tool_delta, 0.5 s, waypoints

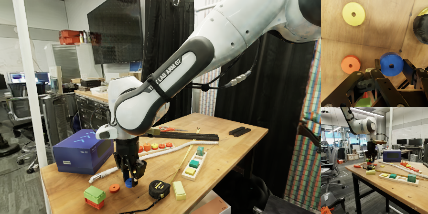R -113 372 456, 0 100 0, 79 0 -62, 36. Camera 432, -1 25 97, 100 3 0

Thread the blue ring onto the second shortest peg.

R652472472500500527465
